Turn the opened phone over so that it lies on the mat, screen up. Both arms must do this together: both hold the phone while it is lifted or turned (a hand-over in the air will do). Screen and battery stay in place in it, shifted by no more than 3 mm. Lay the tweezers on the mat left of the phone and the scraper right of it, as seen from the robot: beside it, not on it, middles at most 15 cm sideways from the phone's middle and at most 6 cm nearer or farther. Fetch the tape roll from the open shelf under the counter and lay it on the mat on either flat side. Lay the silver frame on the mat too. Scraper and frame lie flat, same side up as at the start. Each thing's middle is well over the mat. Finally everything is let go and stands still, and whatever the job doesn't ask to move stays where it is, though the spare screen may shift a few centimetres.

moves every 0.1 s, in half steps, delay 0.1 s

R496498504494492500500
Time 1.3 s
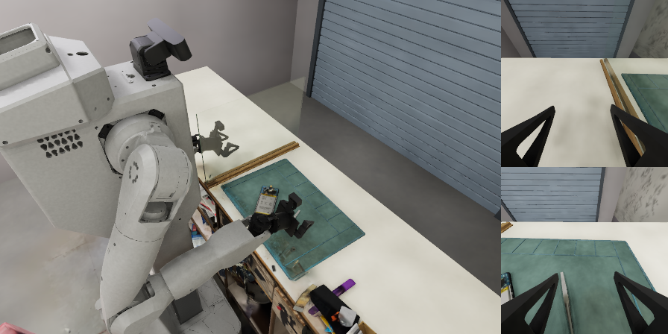C543 R548725426577536552556499417089e415714340 L480724528579534551555500416089e350715435

R493496504489482500500 L504498499
R490490507482470499500 L504496499
R497486503483476497500
R494484506480470497500
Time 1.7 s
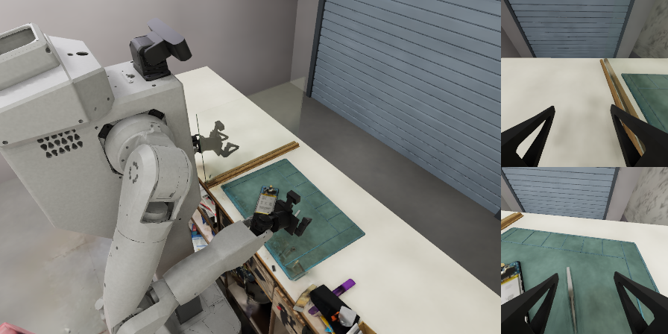C543 R546725428569541559567494426089e421714333 L480724528579534551555500416090e350715435

R483482514472454500500
R476478521462438499500e659464382
R477472520453428496500e703446372
R472470523448418496500e744424370
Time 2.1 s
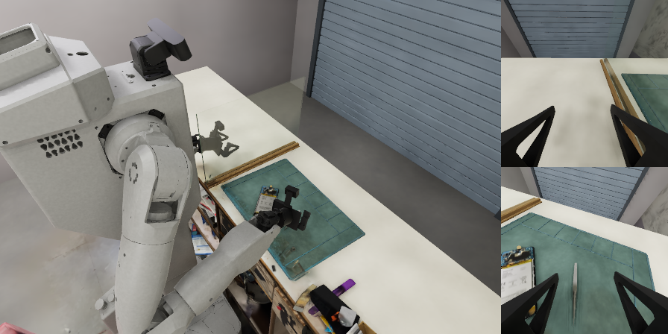C543 R543723431555550567581486444089e435712321 L480724528579534551555500416090e350715435

R465470527442406496500e782398377
R461468526435394495500e818370387
R459468524426384492500e847342405
R456466521421372489500e867320430
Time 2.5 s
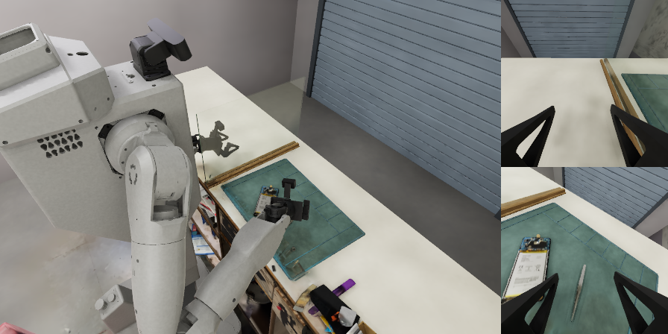C543 R539721436537558572593480469089e455707311 L480724528579534551555500416090e350715435

R458468514415364486500e873308459
R460472506409356481500e869304491
R466474495407348475500e852310522
R467478485402340471500e833320554
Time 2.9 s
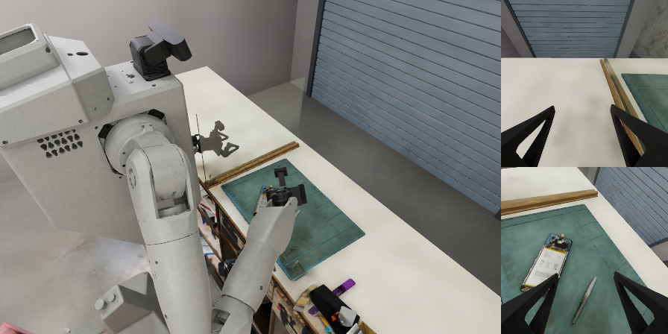C543 R533717445515566573597475503089e479700308 L480724528579534551555500416090e350715435

R472482475401338467500e807334571
R483486463405346465500e776346576
R486488458402336459500e764358601
R487492456401324452500e751368622
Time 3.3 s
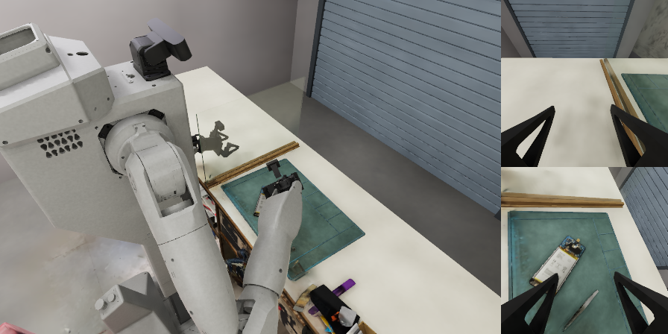C543 R527715451497573569590472533089e496694311 L480724528579534551555500416090e350715435

R488494458402312445500e743376642
R490498456404300438500e730380654
R494502458406288430500e721384669
R496508459413276423500e709386676
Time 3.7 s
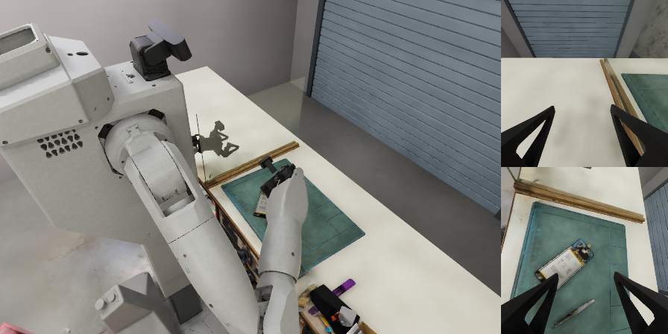C543 R522715454484579560575471559089e509689316 L480724528579534551555500416090e350715435

R498512459419264414500e699388680
R501520462427254408500e686390679
R503526463436242403500e675392679
R505532466444232397500e662394677
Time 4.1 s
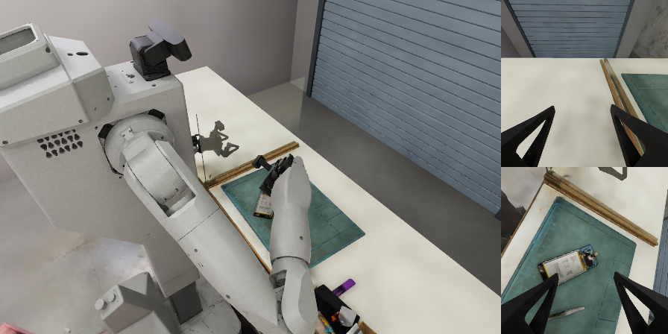C543 R517715456474584548552470580089e519684322 L480724528579534551555500416090e350715435

R507536470451224393500e652396676
R510540473458220391500e642400672
R511544474466216390500e631402666
R513544479471220393500e620406661
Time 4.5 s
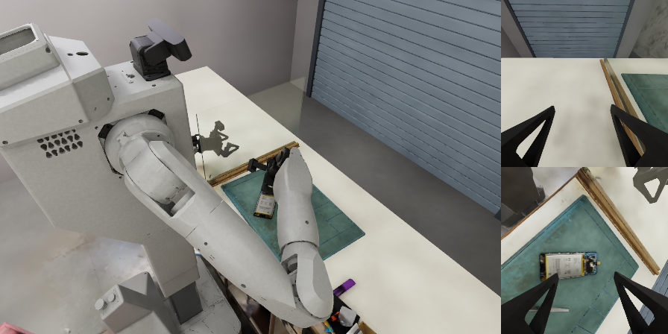C543 R514716457470588536517468593089e528678329 L480724528579534551555500416090e350715435

R514544483475224394500e610412654
R517546486480236401500e597418644
R520548489484250405500e598398640
R523560489484274414500e590398628
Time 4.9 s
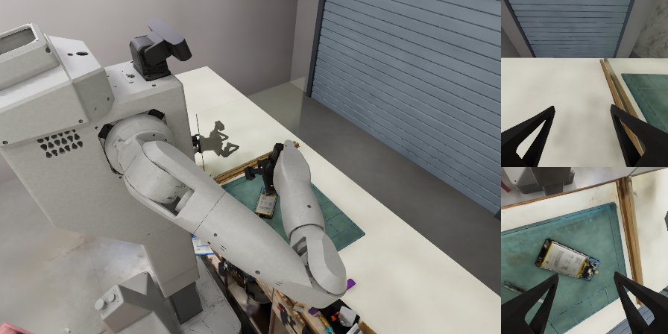C543 R511719456472594521471471591089e536671337 L480724528579534551555500416090e350715435

R525570489485296421500e580400616
R528572489487324431500e566418602
R530570487487352442500e551434585
R528552489486388455500e539450566
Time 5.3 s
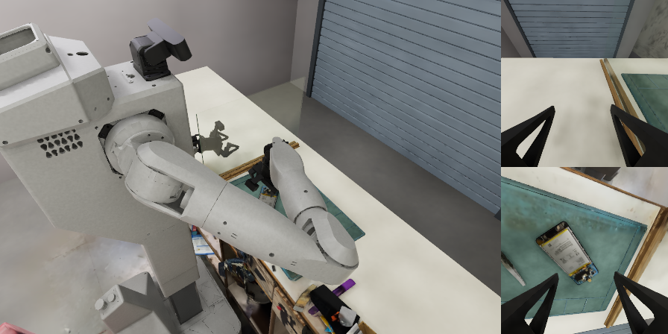C543 R511725456485599508423483562089e543664345 L480724528579534551555500416090e350715435

R524528493489428472500e526464545
R517502506496470487500
R510490510501496496500
R507496504
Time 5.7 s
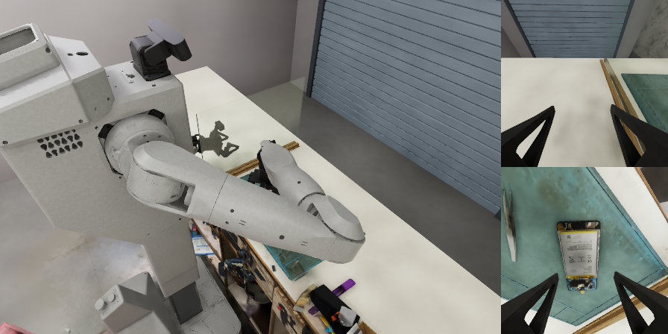C543 R513731455499600499404499527089e547658353 L480724528579534551555500416090e350715435

hold
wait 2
R506514503
R509530506500498500500
R506542503
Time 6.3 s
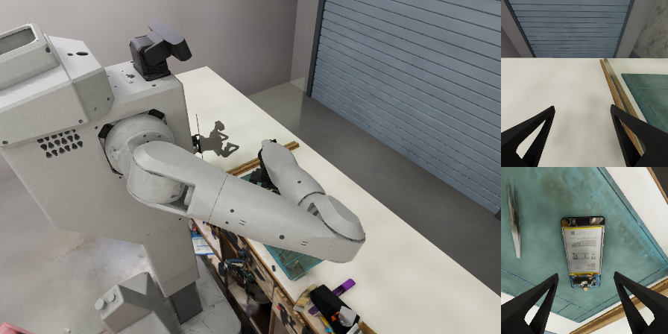C543 R515731455501600500404500527089e547659353 L480724528579534551555500416090e350715435

R499544501
R494532503
R494524500
R494516500
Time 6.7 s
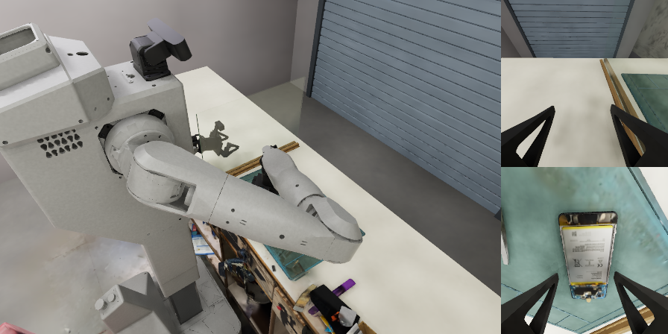C543 R516738456501600500404501527089e546661354 L480724528579534551555500416090e350715435

R496514499
R494512500e503494506
R494510500e503494506
R496504501
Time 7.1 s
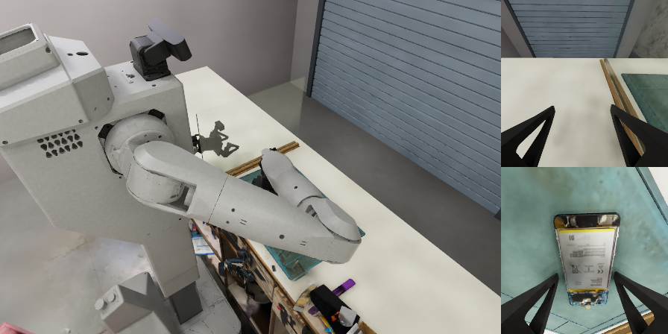C543 R516741456500600500404500526089e546661354 L480724528579534551555500416090e350715435

R499504501
hold
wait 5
R499502501500500500460 L499500501500500500466
R499502501500500500460 L500502500500500500466
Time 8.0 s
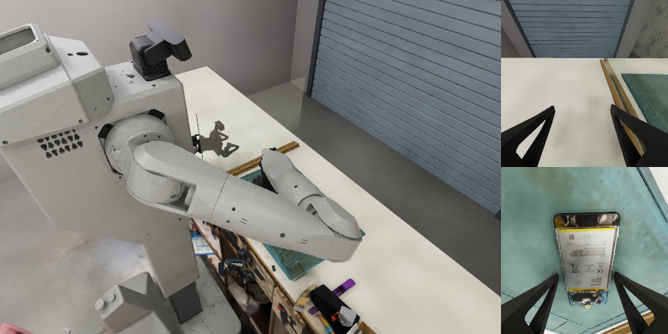C543 R516741456501600500404501526082e546661354 L480724528579534551555500416083e350715435

R494502500500500503460 L499500501500500500479
R493502499500500503460
R493502499501500501460
R493502501501500501460
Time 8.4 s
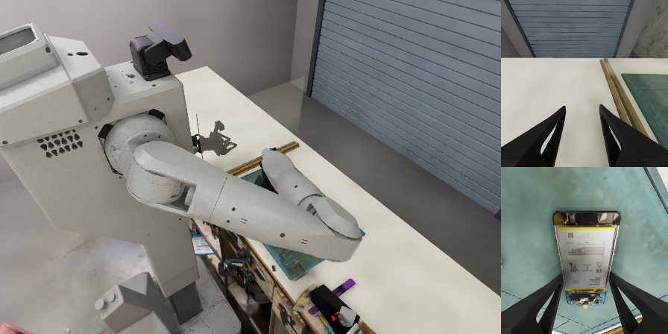C543 R517741456501600500404501526072e546661355 L480724528579534551555500416054e350715435

R493502499
R493502499
R494484500 L490484501493502493500
R494468500 L480468503487502487500
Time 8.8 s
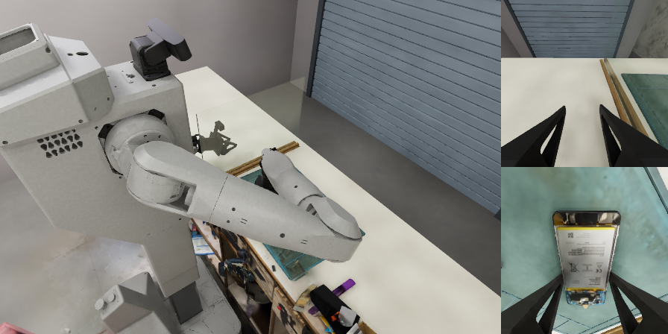C543 R517741456501600500404501527072e546660354 L480723528579534550554498416054e350715435

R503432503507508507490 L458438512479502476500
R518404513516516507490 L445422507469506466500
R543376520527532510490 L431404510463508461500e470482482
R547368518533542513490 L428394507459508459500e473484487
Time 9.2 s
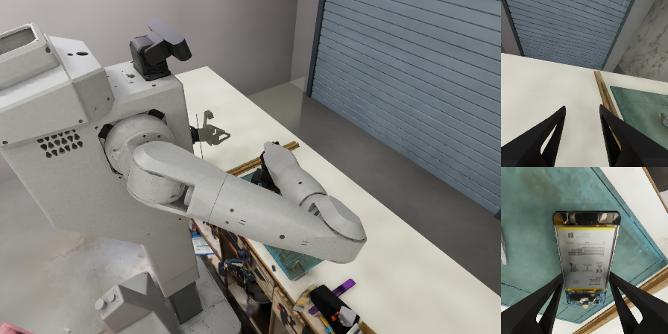C543 R514729458493599507406491534065e547656350 L472710530587526542548473417054e348713432

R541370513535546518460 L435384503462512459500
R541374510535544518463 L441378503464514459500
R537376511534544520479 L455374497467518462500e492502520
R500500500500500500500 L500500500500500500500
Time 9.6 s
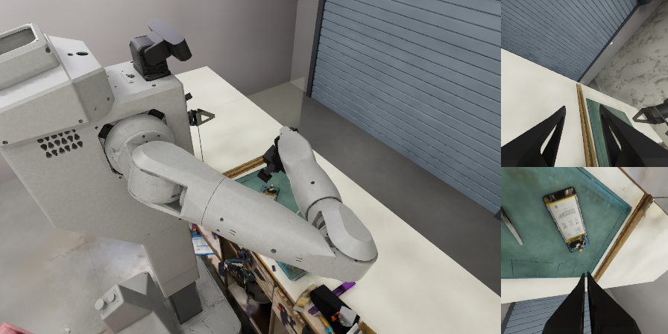C543 R521703463485592535424466556002e547648338 L458688531595509529528438426054e345711430

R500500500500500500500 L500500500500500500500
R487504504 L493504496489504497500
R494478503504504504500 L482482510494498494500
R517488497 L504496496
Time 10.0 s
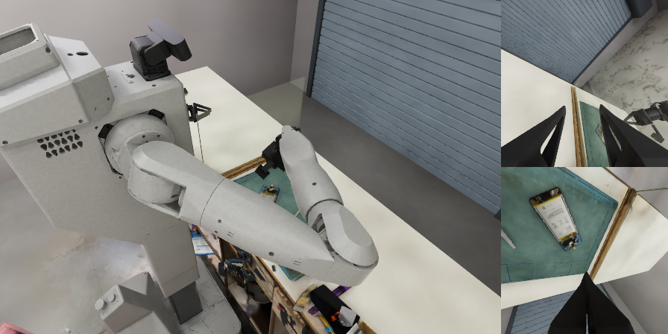C543 R519701464482591538427461557000e546648335 L457685532596506528525435428054e344711432

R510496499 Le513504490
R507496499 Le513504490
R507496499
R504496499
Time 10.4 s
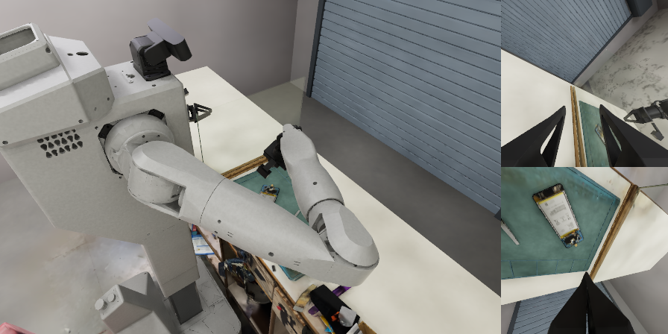C543 R521700464483591539427462557000e546647335 L457685531596507527525435428054e345712431

hold
hold
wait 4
R496520496493494496540
R493540493487486490540
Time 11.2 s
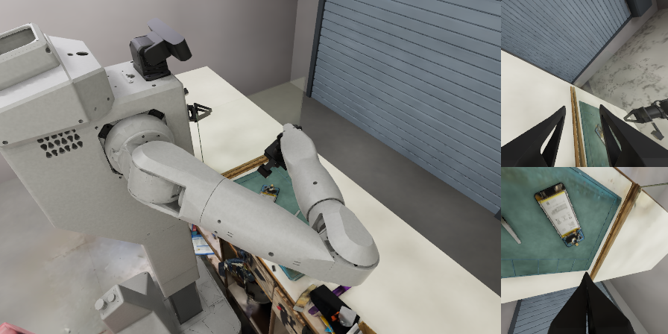C543 R521700463485591538427464558004e546647336 L457684531596507527525435428054e346712431

R484572487477476486540
R473590487472468483540
R472592489470468482540
R470582493472470483535
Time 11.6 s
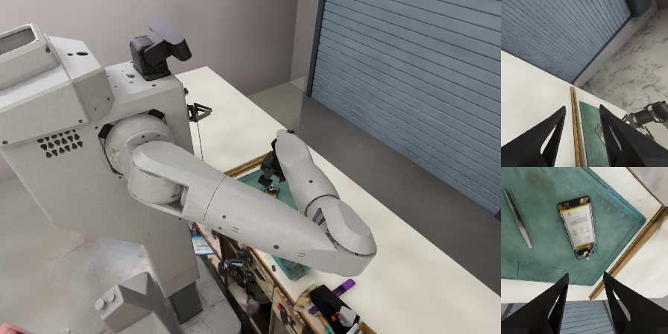C543 R520714459491598519415483549063e547650342 L457684531596507527525435428054e346712431

R476568496477476486518
R480558497483480489507
R486542497487486493500
R490530499489490494500
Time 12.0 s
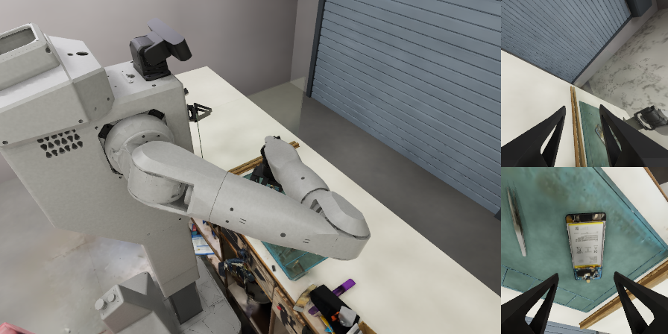C543 R516727457499600503407498536089e548654352 L457684531596507527525435428054e346712431

R493516501494494497500
R492506503
R493502501
hold
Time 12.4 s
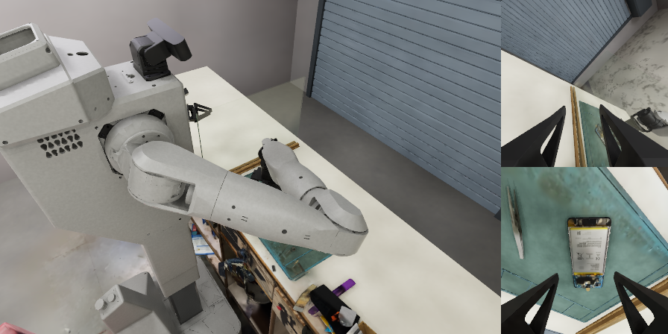C543 R516730456501600499406502533089e548655355 L457684531596507527525435428054e346712431

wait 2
R496516504
R494532509
R490544507
R490548504
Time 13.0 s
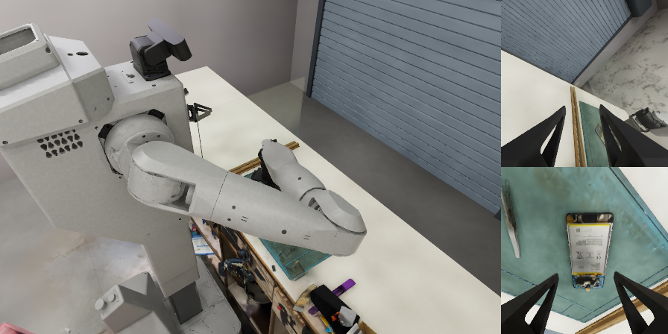C543 R516733458502600500406502533089e548657356 L457684531596507527525435428054e346712431

R492538500
R496528499
R497518500e492518497
R500514500e492516497
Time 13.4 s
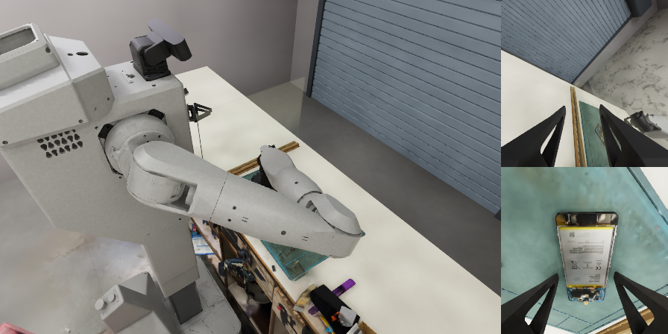C543 R515740458502600500406502533089e546661357 L457684531596507527525435428054e346712431

R496514499
R496512499
R497508500
R497506500
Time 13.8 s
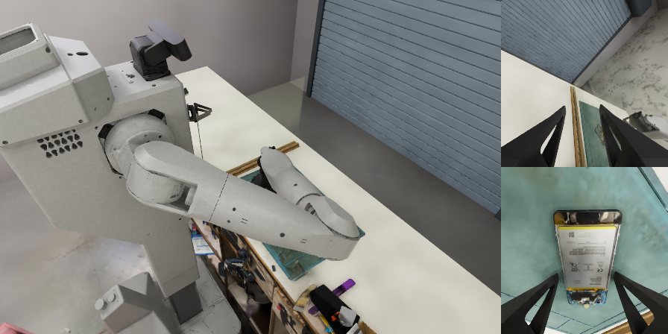C543 R515741458502600500406502533089e546663357 L457684531596507527525435428054e346712431

R497506500
R497506500
R497506500
R497506500
R497504500
R497504500
R497506500500500500460
R497504500500500500460
R497506497499500501460
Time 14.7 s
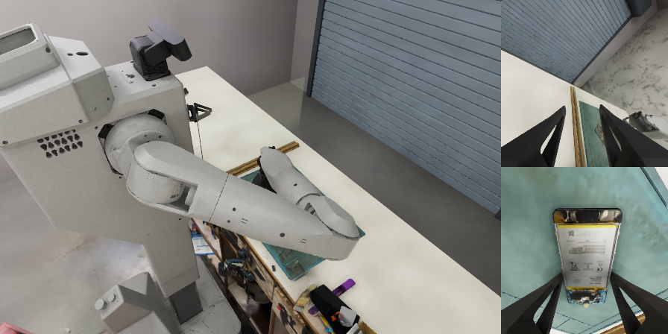C543 R515741458502600500405502533074e546663357 L457684531596507527525435428054e346712431

R499504496499500501460
R499504496499500501460
R497504497499500501460
R499504496
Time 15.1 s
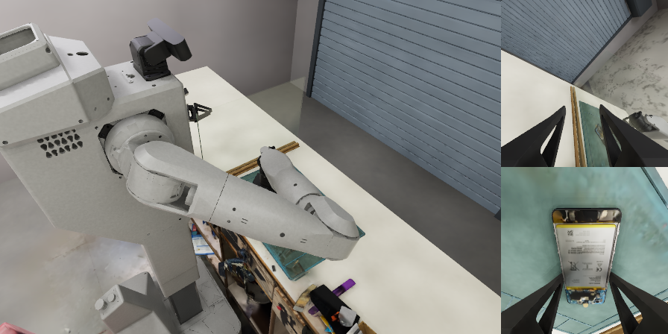C543 R515741459502600500405502533072e546663357 L457684531596507527525435428054e346712431

R499504496
R499504496
R499504496
R499504496
R499504496
R499504496
R499504496
R499484496 L499488499503504500500
R499464496500502500490 L500474497506508500500
R507426501510512507490 L501450496510516499500e445492578
R517392511523522511490 L504430496513522499500e431488606
R543362517533536513490 L510410490518528501500e429484640
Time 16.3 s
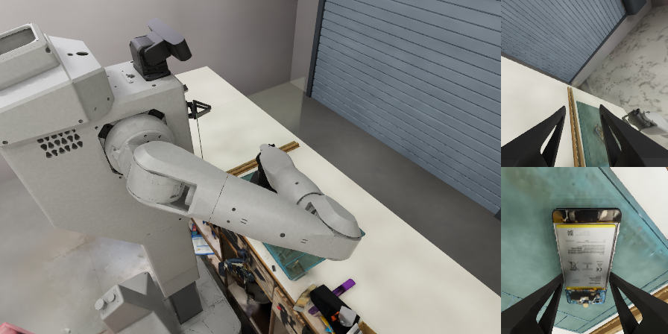C543 R512734458496600503407495537072e546660354 L457679531598505522520437425054e343712438

R550354512537544517490 L514394486524532501500e439482662
R542356511540546522490 L530384473525538503500e456480678
R542358508538546521490 L542372469527540501500e474476700
R538358513538546521490 L558370462527540501500e495474712
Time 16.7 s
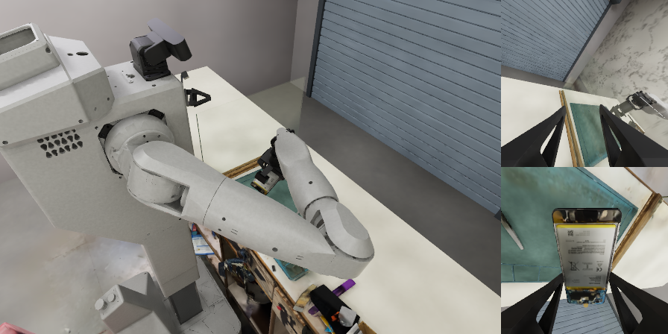C543 R520707463488594531425471559072e546651339 L459665529600504507508445417054e334709459

R531356520540544520490 L569366453527540501500e514466725
R526356525540544520490 L585370443527538501500e532456735
R520358531538544521490e490488468 L597372436525536503500e549444743
R514358537538542521490e494496486 L606376427524534501500e563430746
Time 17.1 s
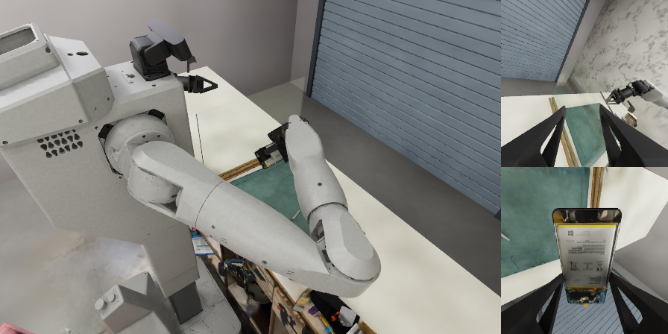C543 R527679468489580559453443568072e544644329 L468650525600504492495453412054e335706484

R506364542538542521490 L611376425524532501500e578412751
R496376544535540521490 L611382422521528501500e583396743
R496370550537538520490 L610388423520524503500e589382734
R493368555537534517490 L604398426517518503500e587374716
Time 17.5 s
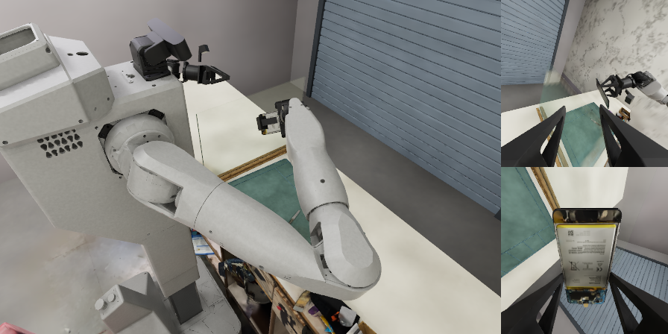C543 R530653477501561579484422560072e545644329 L480637516598504480483460410054e342700509

R489376551533530515490e520516565 L600406427514514503500e593374696
R485394547528526514490e519520569 L593418432511510503500e593380674
R483406545527522513490 L587424437510506504500e597388652
R483434534520516511490 L579432443508504503500e593400631
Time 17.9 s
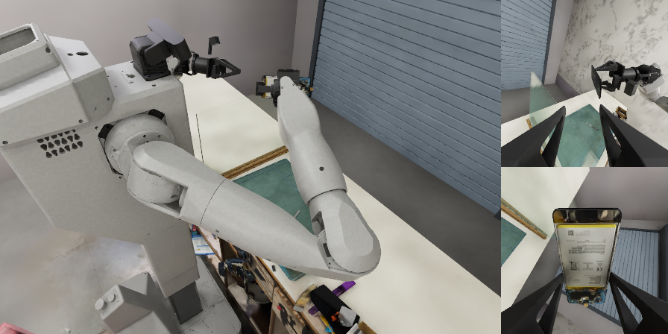C543 R530630487516543589506410543072e548646340 L490628509596505474477464410054e351691527

R486436528517514508490 L570440449506502503500e590412611
R493440521514512503490 L562448457e580422593
R493452516510508501490 L551456466e568434576
R493470507506502500490 L538466476e551448556
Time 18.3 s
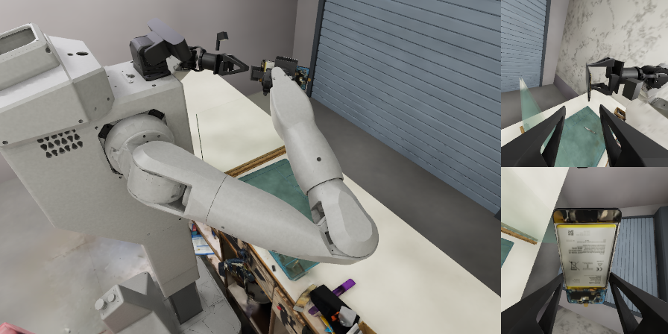C543 R529622492522537590516407534072e550647349 L497622503596506472476465410054e360684538

R499480501 L524474487e533462538
R500486497 L513484496e518478521
R500486497 L504492504
R499486499 L503502506
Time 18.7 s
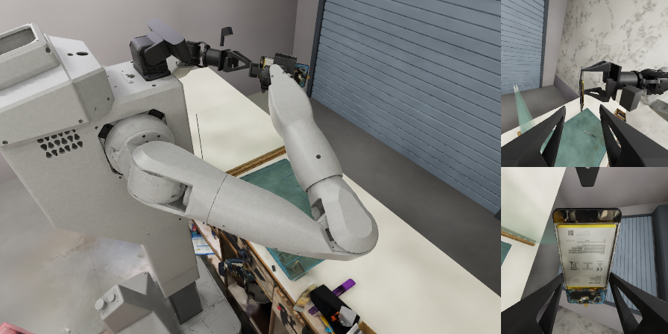C543 R528621493523536591517407532072e550647351 L501618500596506472476467409054e366678544

R499486499e499504501 L501504504
R499488499 L501504504
L501504504
R496506501 L501504501
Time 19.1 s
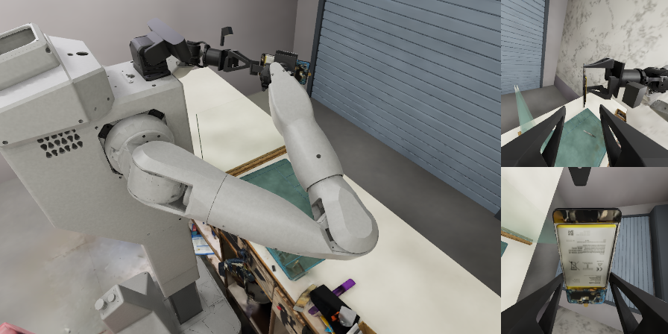C543 R529618492524534591516406531072e551647351 L501618500596506472476467409054e366678544

hold
hold
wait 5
L514500494
L527500487
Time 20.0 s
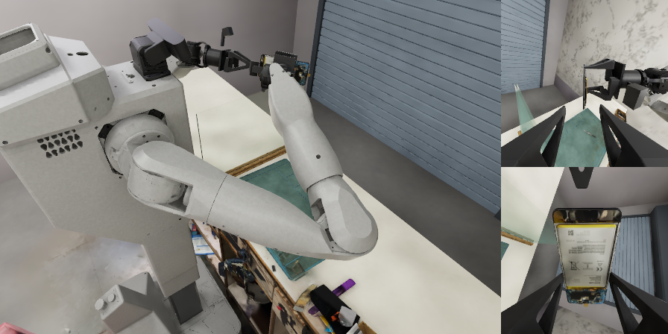C543 R528619493523535591516406531072e550647352 L501619500596507473477466409054e367678544

L541494481
L548484483
L547488484
L542488488e557504505
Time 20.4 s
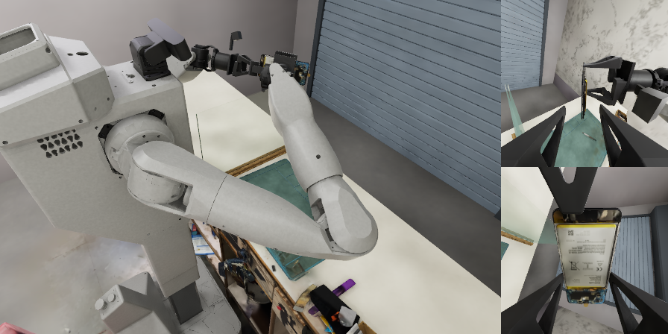C543 R528619493523535591516406532072e550647352 L509620496596508473477465409054e376680545

L531490494e538496507
L523490497
L511488503
L504492499
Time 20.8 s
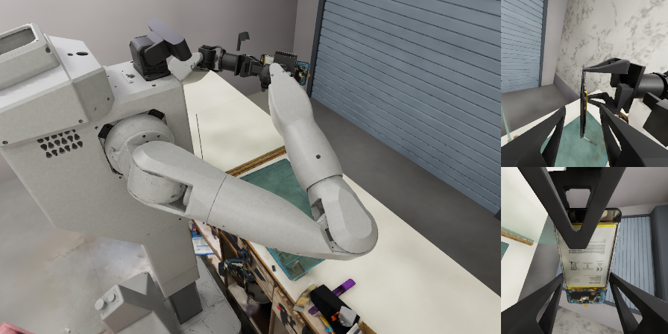C543 R528619493523535591516406532072e550647352 L514620495596508473477465409054e383681545

L501494499
L501494501
L501494501
L501494501
L500496500
hold
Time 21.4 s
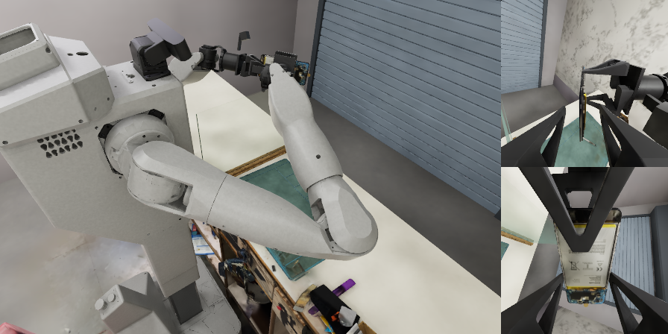C543 R528619493523535591516406532072e550647352 L515620495596507473477466409054e384681545

hold
L500498500500500500460
L500500500500500500460
L500500500500500500460
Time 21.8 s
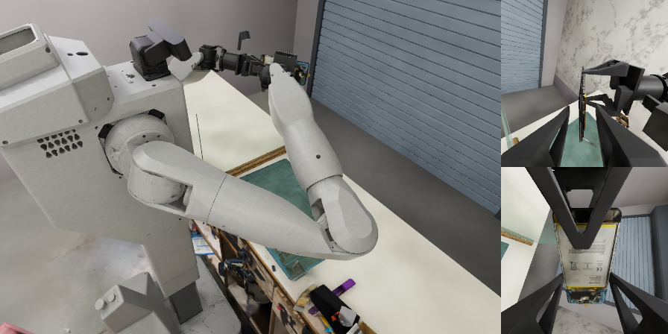C543 R528619493523535591516406532072e550647352 L515619495596507473477466409031e384681545

L500500500500500500480
L500500500500500500494
L500500500500500500494
L500500500500500500494
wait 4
R500498500501500499519
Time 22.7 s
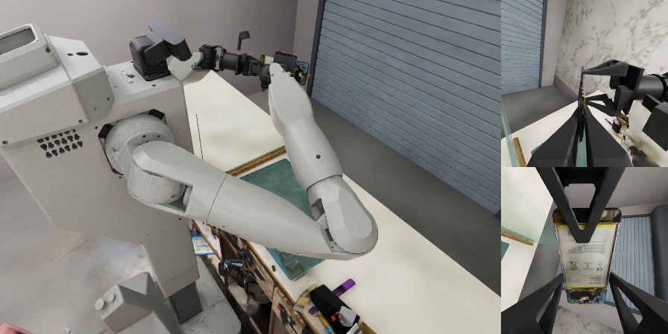C543 R528619493523535591516406532072e550647352 L515619495596507473476466409008e384681545

R500498500501500499519
R500498500500500500517
R500508497
R500506500
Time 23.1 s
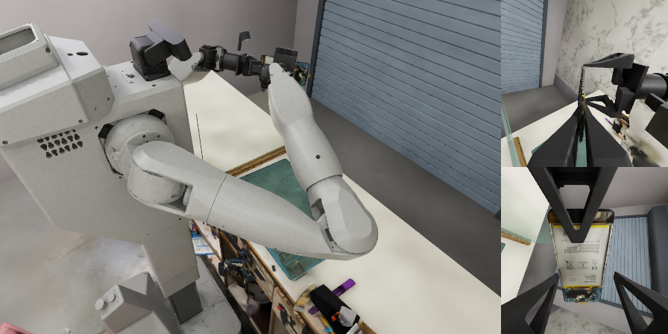C543 R528618493524533591515406530088e550647352 L515620495596508473477466409008e384681545

R503504500
R501504499
R497498486
R493492473
R491486460 L500498500508500497494
